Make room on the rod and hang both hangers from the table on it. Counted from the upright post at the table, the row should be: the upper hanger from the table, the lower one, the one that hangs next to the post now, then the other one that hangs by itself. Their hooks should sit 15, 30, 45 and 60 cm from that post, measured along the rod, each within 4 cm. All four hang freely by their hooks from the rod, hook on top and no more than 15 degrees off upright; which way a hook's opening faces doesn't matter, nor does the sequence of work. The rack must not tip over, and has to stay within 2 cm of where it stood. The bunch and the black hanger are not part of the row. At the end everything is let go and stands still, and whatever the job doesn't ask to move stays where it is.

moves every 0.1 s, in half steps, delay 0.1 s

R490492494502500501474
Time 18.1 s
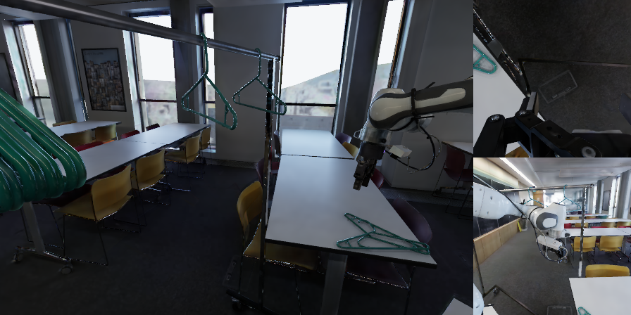C518 R609592441485598491431483430087e659509334

R481484488505502503474
R451460471513506509478
R426438455520510515489
R400410433530514521500
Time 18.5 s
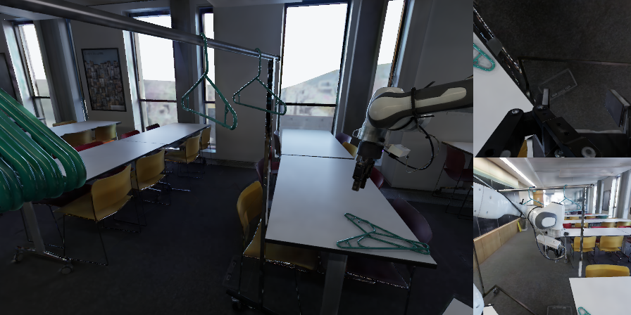C518 R605590440484598493431484430062e660509332

R387392413538516525500
R383382400540518527500
R388380393542520528500
R394382393542522528500
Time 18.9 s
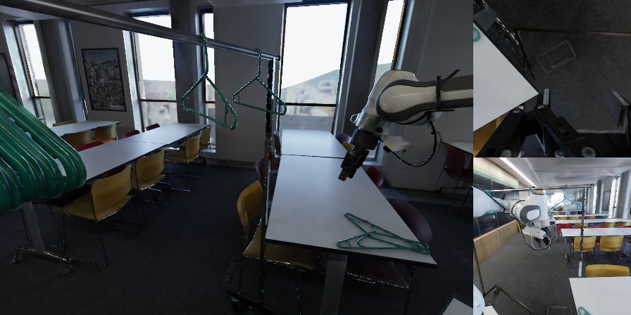C518 R587575431474596511428489432062e666512320

R397384396540522529500
R399386398540522527500
R398386402539522525500
R397388407539522525500
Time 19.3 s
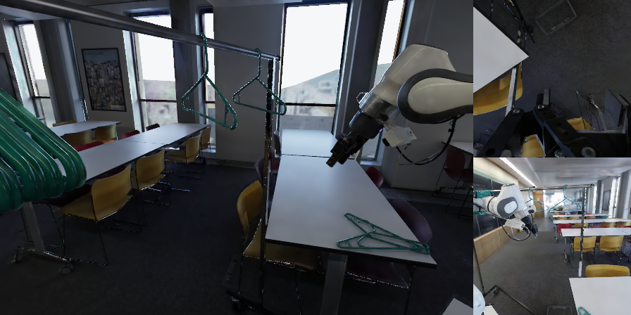C518 R569556415464587533423493436062e672518305

R399388412539524523500
R399388421540524521500
R396384426540524519500
R389382429540524519500
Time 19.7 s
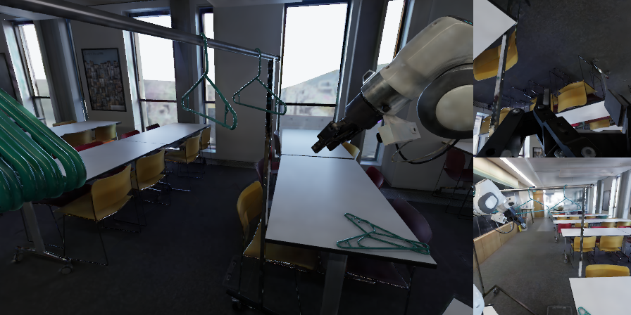C518 R552541399458575552419495442062e671523295

R382382433538524519500
R374384437536522518500
R367386441534520518500
R358392446532518519500
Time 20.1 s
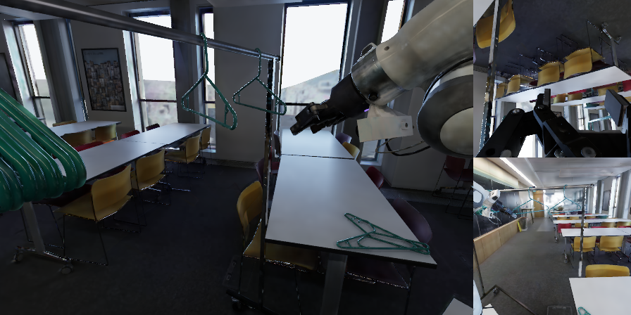C518 R534526386458559569414497449062e661526287

R349398450530516519500
R356412463525514516500
R365424473520510513500
R398440487513508511500
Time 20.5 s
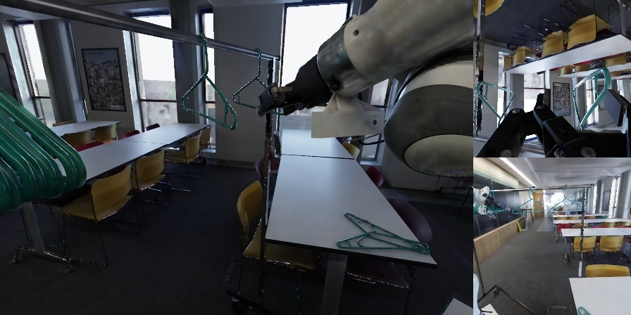C518 R514514377459544580411497455062e645528284

R424454495506506509500
R457466501501504504500
R478476502
R488484503
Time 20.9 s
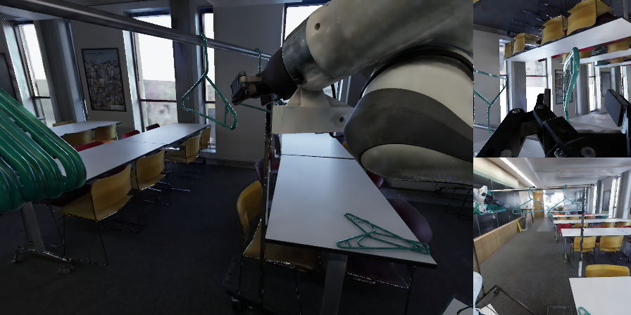C518 R503509375459538583410496457062e635529285

R492488502
R494492501
R494494501
R494494501
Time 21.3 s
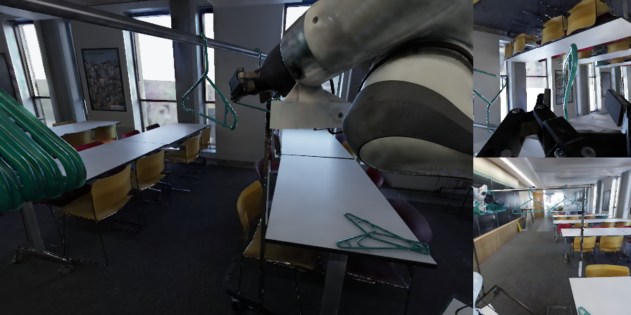C518 R503508375459539583410496457062e634529286

R495496503
R497498503
hold
hold
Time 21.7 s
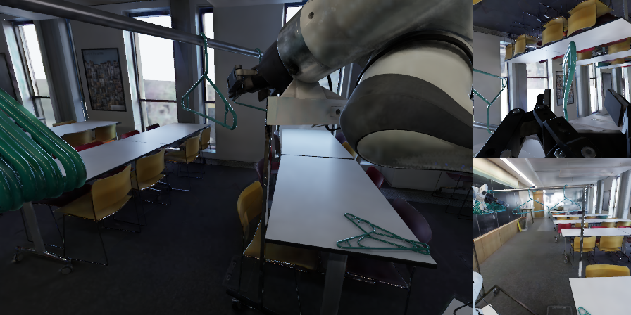C518 R502507376459540582409495458062e634528287

hold
hold
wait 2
R497506511502500501482
R490510525502500500482
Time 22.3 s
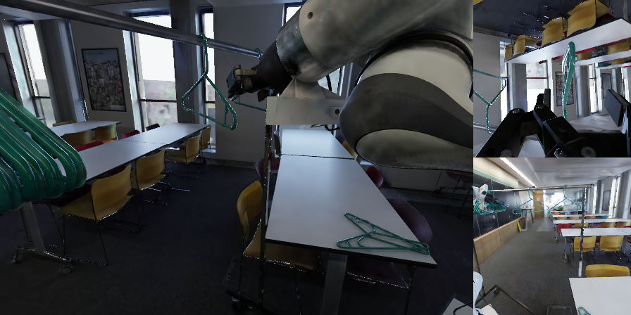C518 R502507376459540582410495458060e633528288

R473524555502500500486
R457534581
R447538592
R447534592
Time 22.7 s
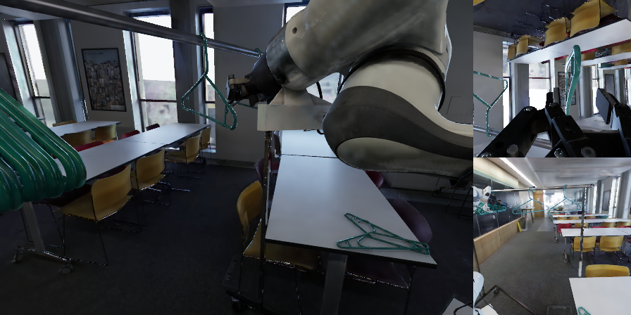C518 R499512384462540583409497459044e629527290

R458524569
R466512544501494504500
R476502519501494504500
R483498504
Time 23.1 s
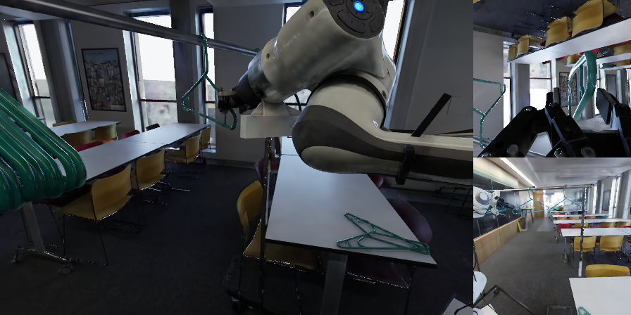C518 R494516394461540583409497459044e623527294

R485496500
R488496501
R490498502500496502460
R491500504500498502460
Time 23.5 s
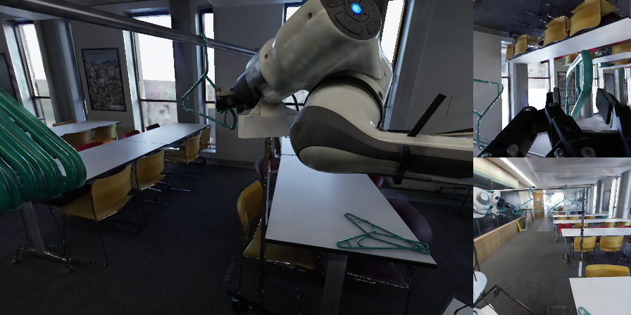C518 R493515394461539583409496459042e623526295

R493500506500498502460
R493500506500498502470
R495500505500498500481
R497500503500498500490
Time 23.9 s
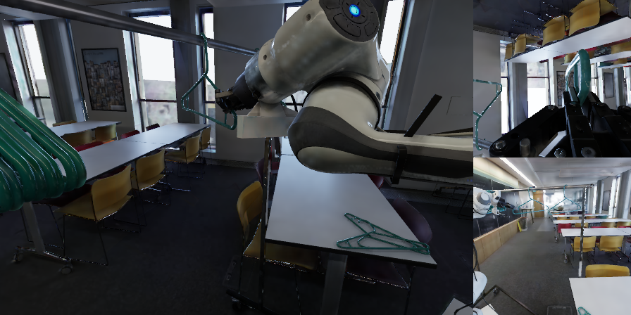C518 R493515394460539583409496458010e623526295

R496500501500498500491
R498502500500500500491
R498492500
R500484500
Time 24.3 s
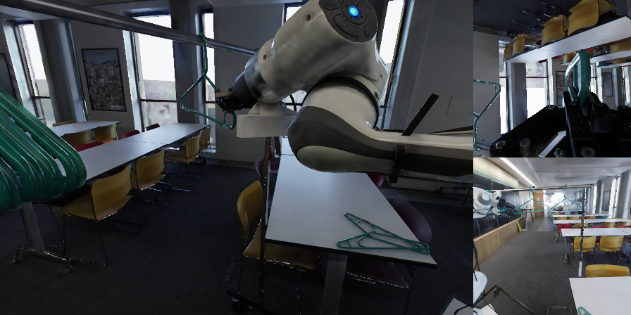C518 R492515395459539583410495458009e623526296

R488476478500498500491
R476472457
R456478418500494498491
R442486389499494496491
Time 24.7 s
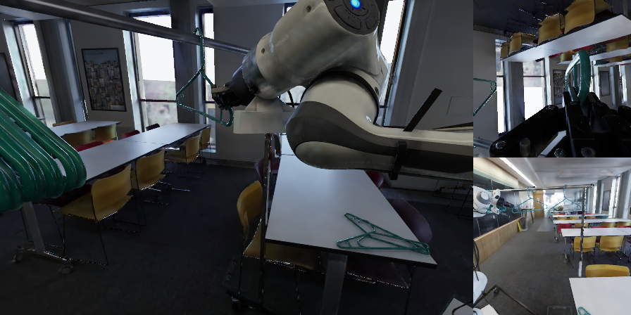C518 R489513391457538582411495456009e622526296

R441496383500494498491
R444502388
R464510425500500498491
R480518454
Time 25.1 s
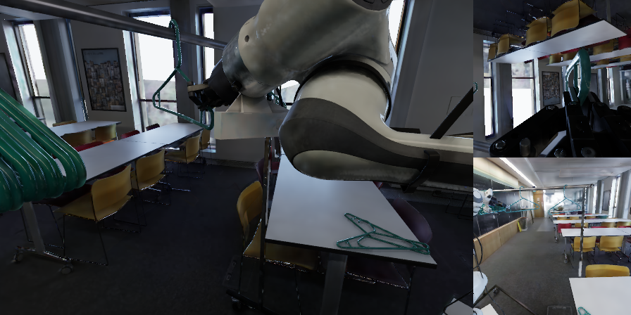C518 R480512374452539579413495450009e620527296

R495522481
R502522493502506500491
R506518499502506500491
R508516498501506498491
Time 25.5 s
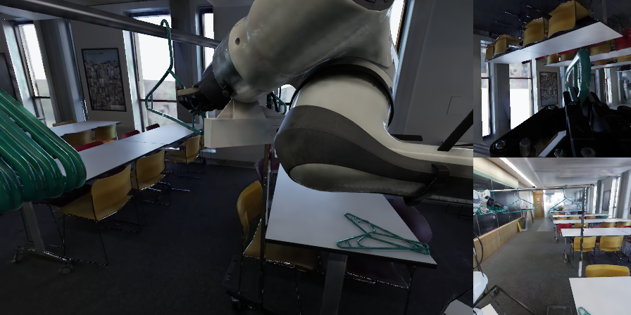C518 R478513370452539579414495450009e619528295

R508516500
R508516500
R508516500
R508516500
R508514500
R509508502
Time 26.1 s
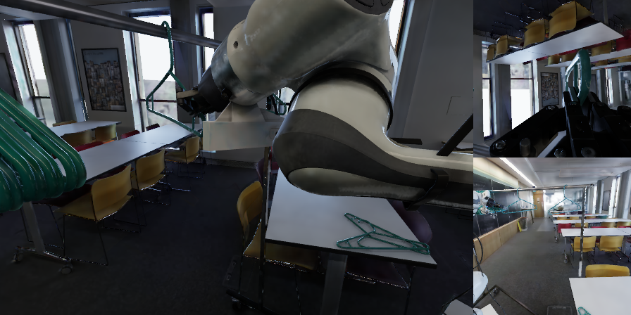C518 R477515370453539579413495451009e618529294

R507502502
R507498502
R505496503
R502496501
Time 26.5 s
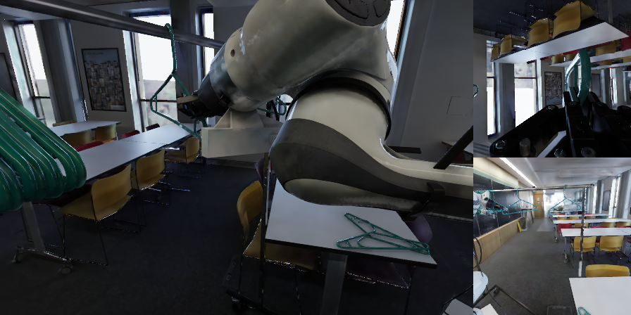C518 R478516370455539580412496452009e618531292

R500496500
hold
hold
R499498496
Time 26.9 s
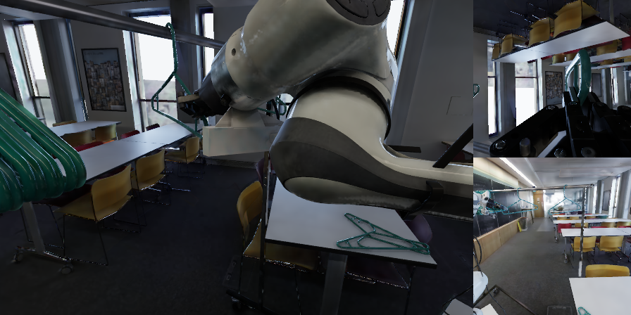C518 R479516370455539581412496453009e618531292

R499498496
R499498496
hold
hold
hold
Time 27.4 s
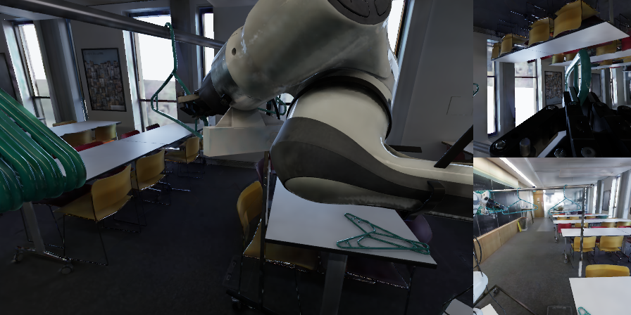C518 R479515370455539580412497452009e618531292

hold
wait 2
R498500500498498500531
R498500499498498500531
R500500498498500500529
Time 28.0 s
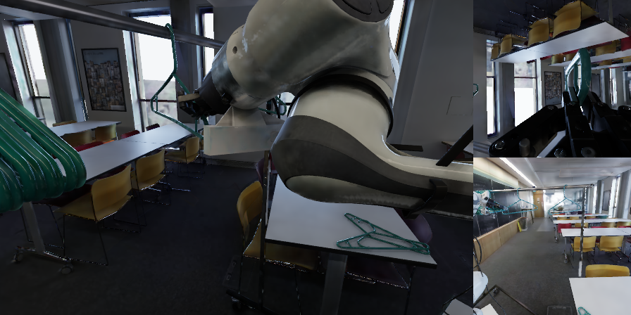C518 R479515370455539580412496452016e618531292

R499500496500500500519
R507494486500500500510
R512490474
R531472451
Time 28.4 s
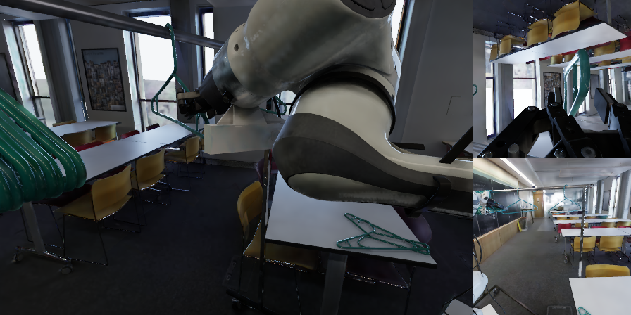C518 R479514369454539579413496451040e620530292

R550460431
R573444448500504500522
R588434473502506500522
R602446542504506499518
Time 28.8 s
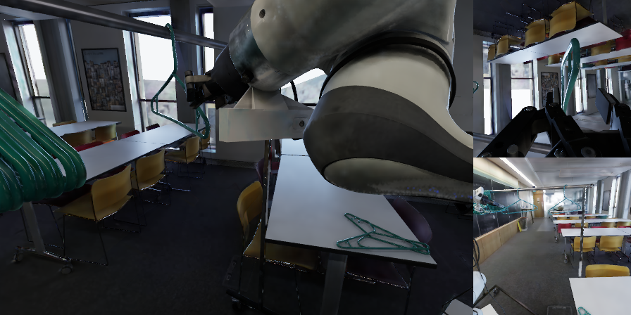C518 R485508361453539579413495450049e625529290

R606464601503508497508
R608490646503508495500
R602506664501504498500
R597518667501502498500
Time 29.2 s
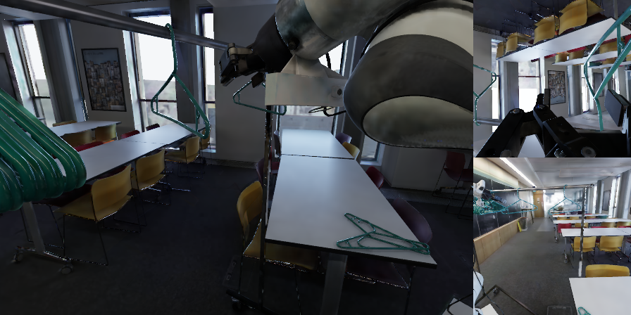C518 R502500377456539581411496454062e633526291

R594524664
R595526659501500498500
R594526657
R596524655504500499500
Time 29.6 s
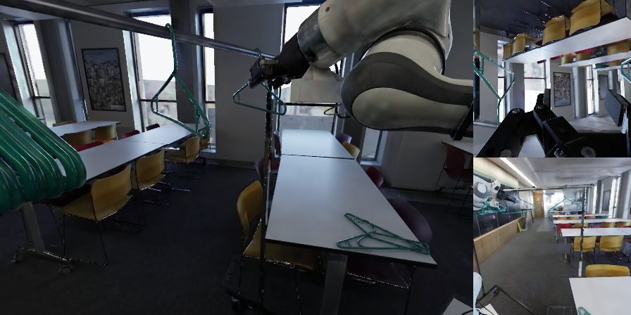C518 R515502401458541581411497455062e638522294

R595522653506502499500
R597518651
R598514648
R592508631
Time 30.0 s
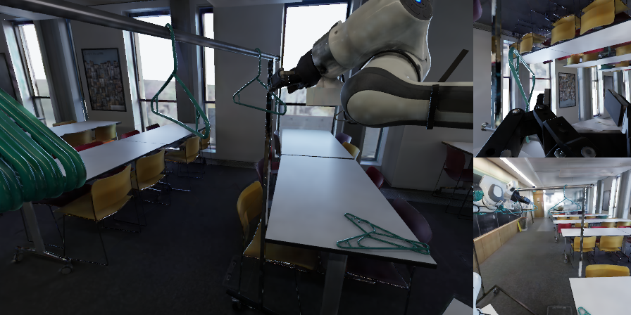C518 R530506426459541582410498456062e641518301

R581504615504500501500
R558500580
R540494552
R520490520
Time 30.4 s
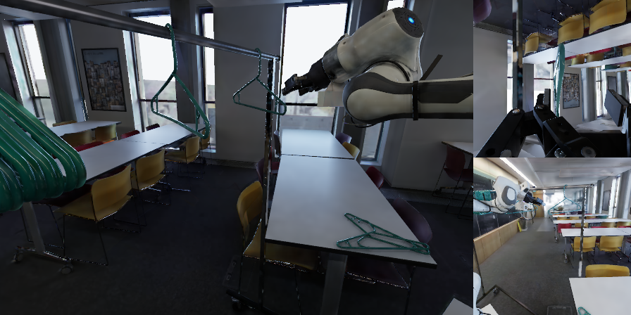C518 R542508445460541582410498457062e642514309

R511486501506500500500
R506486492506500500500
R506484492506502500500
R508484492506502500500
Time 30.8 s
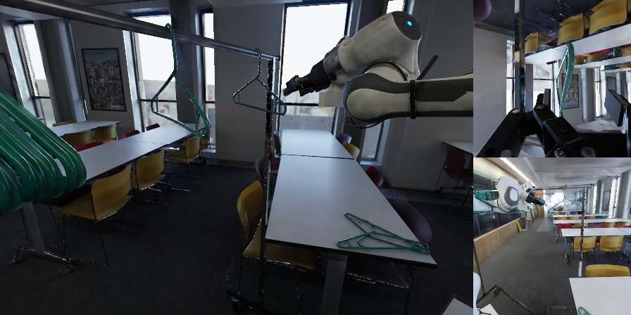C518 R543509447459541582410498456062e643514310

R509484494506502500500
R509486494
R509490494
R509494496
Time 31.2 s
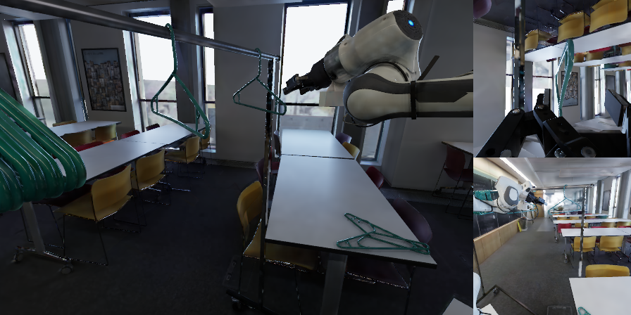C518 R543507446459539582410500456062e643514310

R505500497
R504504499
R500504500
hold
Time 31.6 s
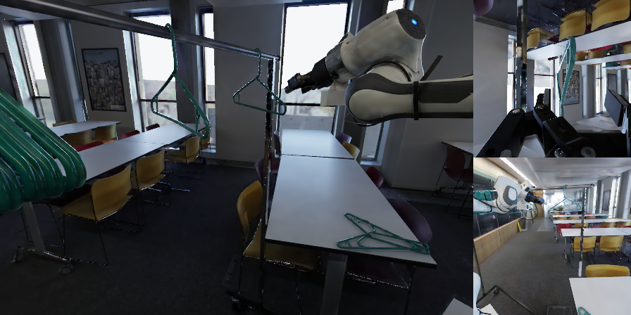C518 R544507446460539583410500457062e643514309

hold
hold
hold
R493506512500500500482
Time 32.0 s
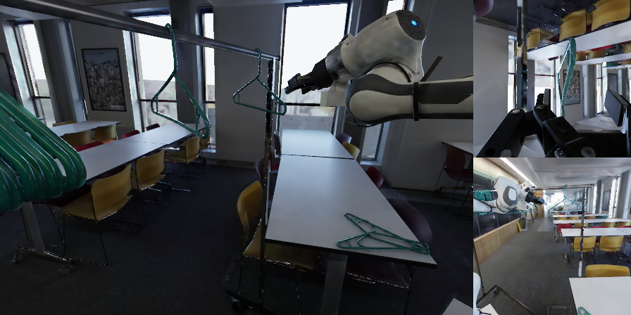C518 R544507446460539583410499457062e643514309

R486512526500500500482
R471526557500500502486
R458538585
R451542599
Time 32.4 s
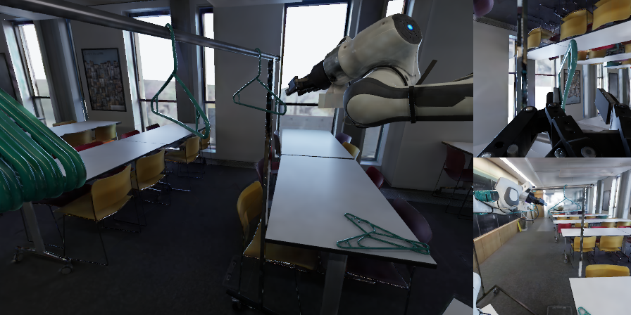C518 R543509448461538584409500457043e642514311

R448536602
R454516584
R461502566
R472490542
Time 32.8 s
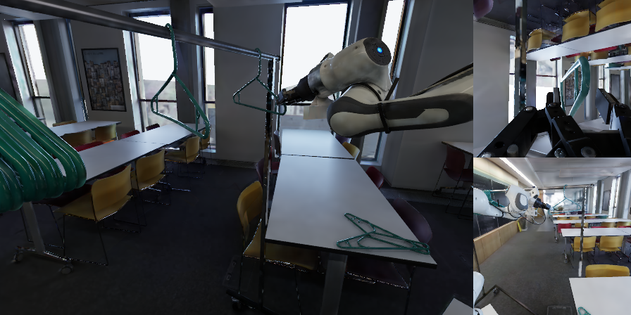C518 R537517461461539584409500458043e637512321

R480484526
R486482516
R489484513
R491490513498498500460
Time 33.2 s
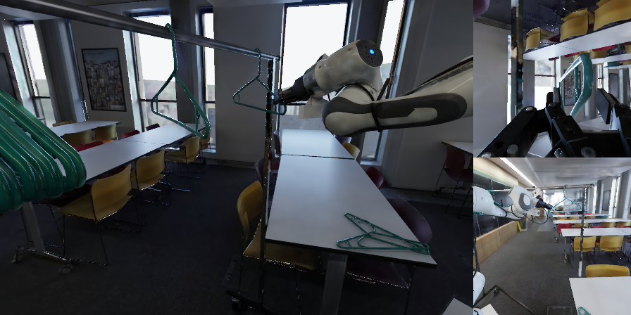C518 R536516463460538583410499457043e636511325

R495496512498500500460
R498502509498500499460
R500504506498500499471
R500506502498500499481
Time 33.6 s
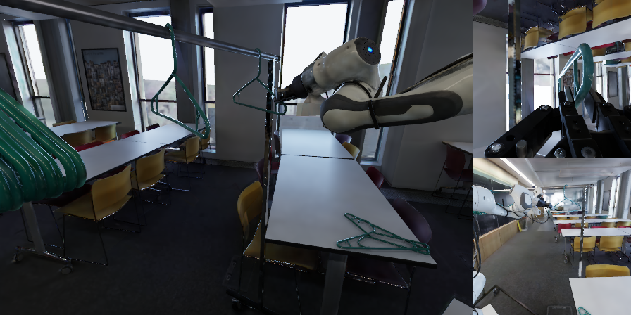C518 R535515465459538583410498457015e635511327

R500506502500500498490
R500506502500500498491
R500506502500500498491
R500496502
R500488500
R489480482
R475472461500496498491
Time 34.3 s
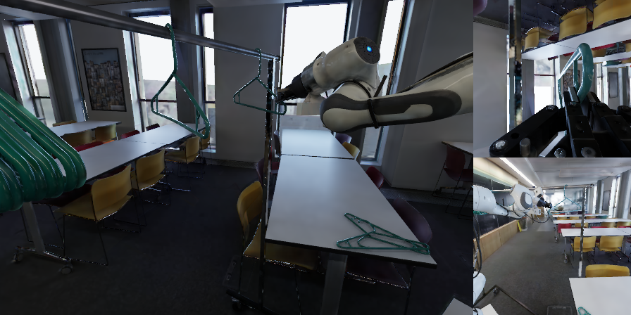C518 R535515465460538583410498457009e635511328

R453476423500494500491
R439482390500492500491
R433490367500492500491
R432494356500494500491
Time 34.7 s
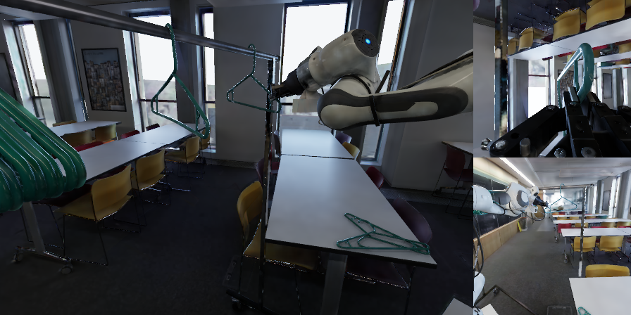C518 R527512456457539581412499453009e635511325

R437496353500494500491
R440498356500494502491
R443500360
R447502365500496502491
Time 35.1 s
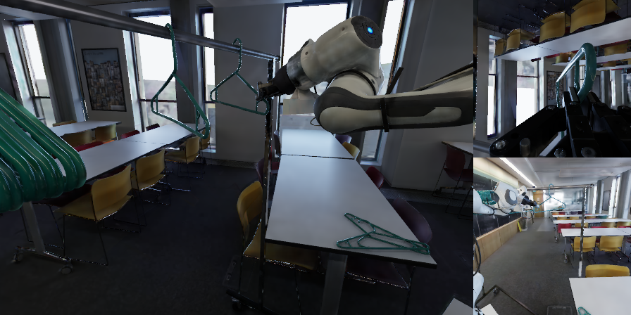C518 R514511435452539579414499448009e635513317

R445502367500496502491
R445500367500496502491
R451500381500496502491
R457500396
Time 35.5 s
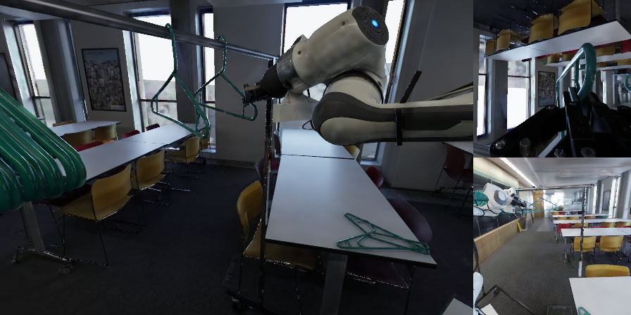C518 R503513415449539577417500445009e634516309

R473506428
R489512457499500504491
R501512481
R509514496
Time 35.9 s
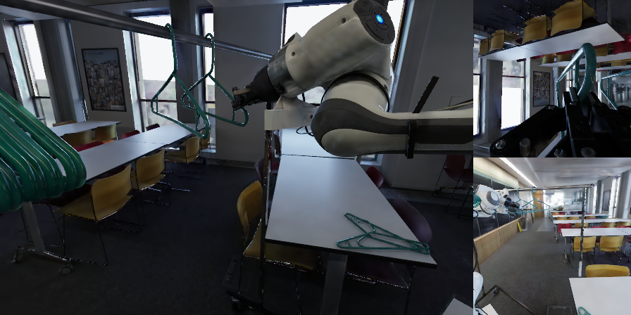C518 R497514403448539576418500443009e633517305

R510512499
R510508498
R509506496
R509506496
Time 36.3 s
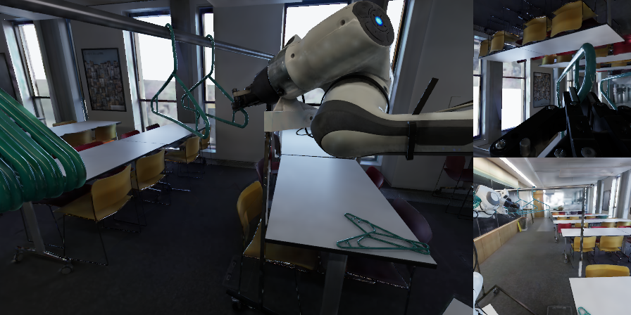C518 R497515403448540576418500443009e633518305

R509506496
R509506496
R510506498
R508504500
R508502500
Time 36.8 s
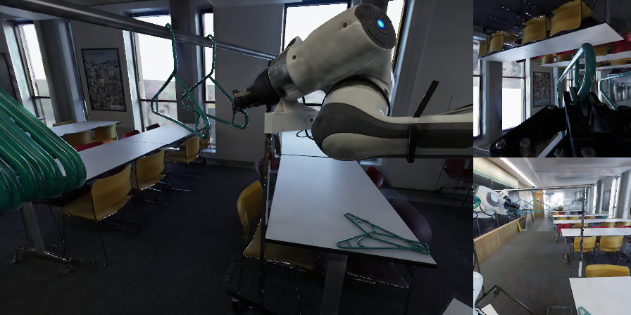C518 R498515403447539576418498443009e633518304

R506502500
R504504499
R500504498
R500504498
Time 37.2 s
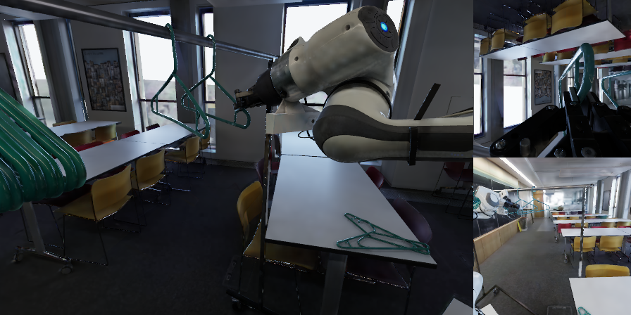C518 R499515403448538576417498444009e633519302

R498504499
R498504499
R498504499
R498504499
R498504499
R498504499
R500504498500500498531
R499504496500500498531
R499502496500500498529
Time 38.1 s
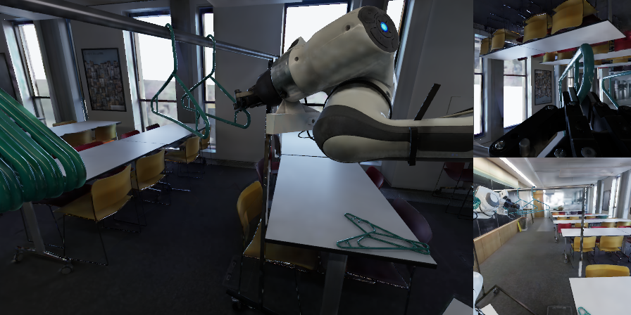C518 R499516403448538576417498444016e633519302

R500492498500500500519
R508482492500500502510
R516476481
R537466459
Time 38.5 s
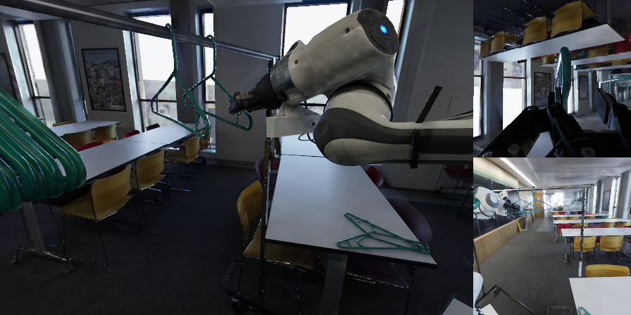C518 R499517402448539576417498444040e635519301

R557458440
R587472445503498497500
R609488459502494493500
R635520496502490491500
